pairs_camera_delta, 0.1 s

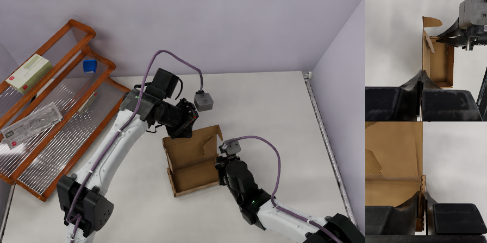R 127 144 911, -27 -49 83, 95 -27 14, 11. L 22 37 817, 70 28 66, 28 73 -62, 1. Camera 918, 1 -46 -89

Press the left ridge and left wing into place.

R: position x=+0 y=+0 z=-1 grip=-8 | L: position x=+0 y=+0 z=+0 grip=-1
